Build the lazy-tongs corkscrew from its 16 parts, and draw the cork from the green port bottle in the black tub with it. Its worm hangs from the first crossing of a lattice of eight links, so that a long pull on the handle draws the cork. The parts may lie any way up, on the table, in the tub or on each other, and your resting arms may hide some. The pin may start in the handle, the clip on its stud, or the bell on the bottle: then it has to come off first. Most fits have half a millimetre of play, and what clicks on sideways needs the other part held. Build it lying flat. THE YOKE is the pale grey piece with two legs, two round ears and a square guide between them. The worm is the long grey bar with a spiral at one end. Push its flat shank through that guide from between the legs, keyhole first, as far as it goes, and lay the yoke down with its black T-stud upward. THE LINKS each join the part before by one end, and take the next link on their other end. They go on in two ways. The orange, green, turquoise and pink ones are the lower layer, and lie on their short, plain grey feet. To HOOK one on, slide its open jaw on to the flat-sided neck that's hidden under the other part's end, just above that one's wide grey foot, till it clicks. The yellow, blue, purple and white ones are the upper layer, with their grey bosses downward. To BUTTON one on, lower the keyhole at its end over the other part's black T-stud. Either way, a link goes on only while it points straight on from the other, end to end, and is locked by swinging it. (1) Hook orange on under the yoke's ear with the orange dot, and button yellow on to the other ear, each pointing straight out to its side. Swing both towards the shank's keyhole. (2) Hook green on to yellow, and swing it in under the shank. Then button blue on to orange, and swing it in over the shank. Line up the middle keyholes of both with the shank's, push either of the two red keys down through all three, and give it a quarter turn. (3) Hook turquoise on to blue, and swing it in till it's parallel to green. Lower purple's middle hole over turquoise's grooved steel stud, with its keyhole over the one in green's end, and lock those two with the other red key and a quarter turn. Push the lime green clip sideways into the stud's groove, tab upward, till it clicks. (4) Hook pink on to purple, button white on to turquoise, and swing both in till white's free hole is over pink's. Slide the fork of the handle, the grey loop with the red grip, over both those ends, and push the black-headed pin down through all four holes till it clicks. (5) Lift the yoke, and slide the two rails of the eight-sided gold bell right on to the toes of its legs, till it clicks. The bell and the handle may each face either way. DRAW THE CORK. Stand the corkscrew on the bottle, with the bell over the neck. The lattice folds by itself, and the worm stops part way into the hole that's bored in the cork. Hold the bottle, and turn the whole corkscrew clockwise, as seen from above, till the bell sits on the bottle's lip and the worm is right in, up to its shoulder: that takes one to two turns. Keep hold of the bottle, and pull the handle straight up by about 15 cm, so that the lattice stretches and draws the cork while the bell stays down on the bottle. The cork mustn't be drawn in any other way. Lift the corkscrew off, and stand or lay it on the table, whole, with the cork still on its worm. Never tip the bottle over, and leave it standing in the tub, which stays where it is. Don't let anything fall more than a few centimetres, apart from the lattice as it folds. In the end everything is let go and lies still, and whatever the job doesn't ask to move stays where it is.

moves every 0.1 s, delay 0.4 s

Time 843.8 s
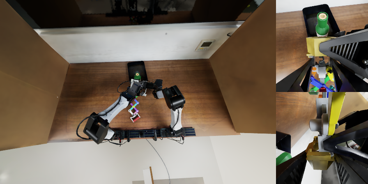C569 R491690345402494517496415448061 L490694335509576565599499487046

R492493492498496501490 L493511501501494499490
R492493492498496501490 L493510500500495499490
R493493492499496501490 L493510500499495498490
R493493492499496501490 L493510500499495498490
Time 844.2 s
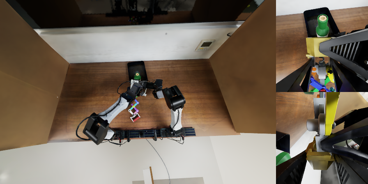C569 R491689344402494517496415448061 L490694335509573568599499488046

R493493492499496501490 L494510500499495499490
R493493492498496501490 L494510500499495499490
R493493492498496501490 L494510500499495498490
R493493492498496501490 L494510500499495498490
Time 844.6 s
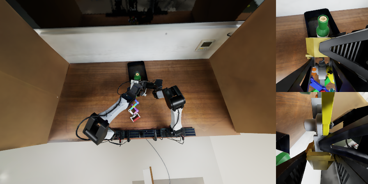C569 R491689344402493517497415448061 L490694335508572569599500488046

R493493492498496501490 L494510500499495498490
R493494492498496501490 L494510500498495498490
R493493492498496501490 L494510500498495498490
R493493492498496501490 L494510500498495498490
R493494492498496501490 L494510500498495498490
R495494495499497501490 L495508500499496499490
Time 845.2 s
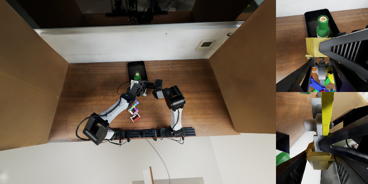C569 R491689344402493517497415448061 L490694335508572569599500488046

R497495497 L496507500499497499490
R497495497 L496507500499497499490
R498496498499498501490 L498505499
R499497499499499501490 L499503499499499499490
R501498500 L500502499
R502499501499500500490 L501501499500500500490
R503500502
R504501503500501500490
R503501503
R503501503
R503501503 L501502499
